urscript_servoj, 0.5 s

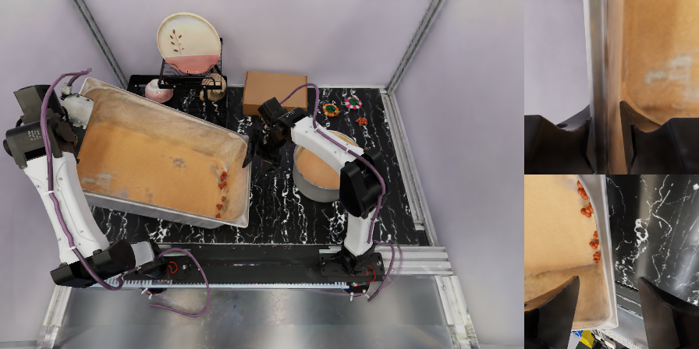R joints 35 108 91 -53 -21 46, 287 -2 139, 8 48 -87, -10 -87 -49, 60. L joints 21 72 102 -79 -16 38, 208 465 347, 47 50 -73, -1 -82 -57, 21. Camera -176 -18 937, 48 -1 -88, -2 -100 0
servoj([0.6047, 1.8823, 1.5890, -0.9222, -0.3611, 0.7978]) # right
rq_move(77) # right
servoj([0.3747, 1.2583, 1.7722, -1.3771, -0.2859, 0.6571]) # left
rq_move(194) # left

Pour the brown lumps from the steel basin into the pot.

servoj([0.5797, 1.9368, 1.6214, -0.9010, -0.4603, 0.7608]) # right
rq_move(76) # right
servoj([0.3762, 1.2624, 1.7777, -1.3814, -0.2941, 0.6742]) # left
rq_move(255) # left
